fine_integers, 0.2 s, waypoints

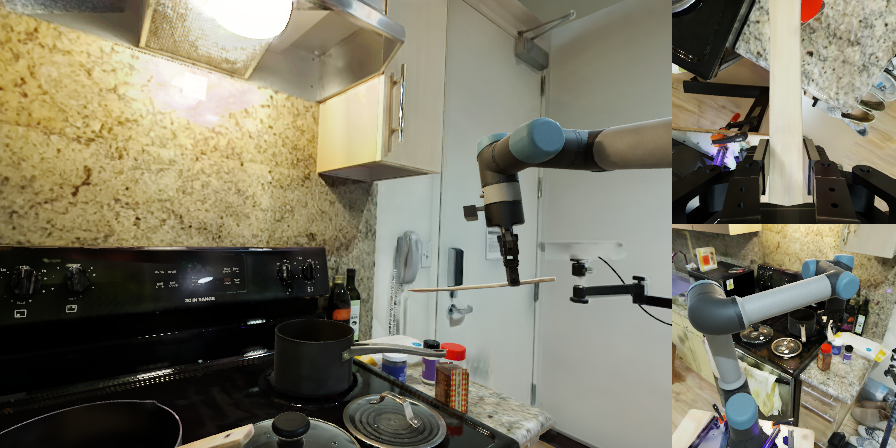R 417 -131 317, -16 -3 -99, 49 -87 -5, 22. Camera 61 598 400, 80 -59 2, -59 -80 4
41715,-13139,31683,-30187,-7893,2503,2230

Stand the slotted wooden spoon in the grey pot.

42070,-12853,31785,-30231,-7861,2482,0
